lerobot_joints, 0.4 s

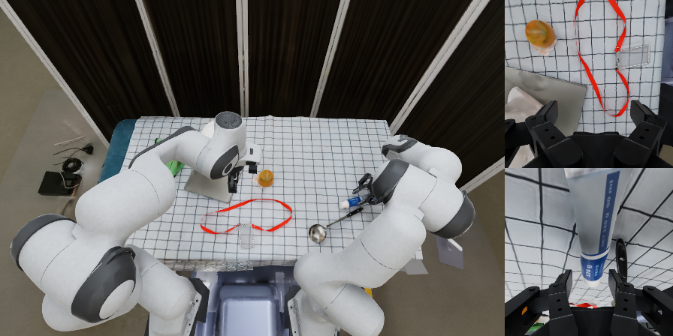R joints -40 33 5 -112 20 109 -21, 427 -453 55, -22 61 -76, -95 -32 1, 44. L joints -30 -21 1 -146 1 125 17, 366 55 264, 0 0 -100, -100 1 0, 85. Camera -116 -35 1184, 50 3 -86, 6 -100 0
{"right_j1.pos": -40.5, "right_j2.pos": 32.9, "right_j3.pos": 5.5, "right_j4.pos": -111.8, "right_j5.pos": 20.2, "right_j6.pos": 108.8, "right_j7.pos": -21.4, "right_grip.pos": 51, "left_j1.pos": -29.5, "left_j2.pos": -20.6, "left_j3.pos": 1.4, "left_j4.pos": -145.7, "left_j5.pos": 0.6, "left_j6.pos": 124.9, "left_j7.pos": 16.6, "left_grip.pos": 100}

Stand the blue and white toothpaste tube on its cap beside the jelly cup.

{"right_j1.pos": -40.2, "right_j2.pos": 34.3, "right_j3.pos": 6.2, "right_j4.pos": -114.0, "right_j5.pos": 21.4, "right_j6.pos": 112.9, "right_j7.pos": -22.6, "right_grip.pos": 52, "left_j1.pos": -29.5, "left_j2.pos": -20.6, "left_j3.pos": 1.4, "left_j4.pos": -145.7, "left_j5.pos": 0.6, "left_j6.pos": 124.9, "left_j7.pos": 16.6, "left_grip.pos": 100}
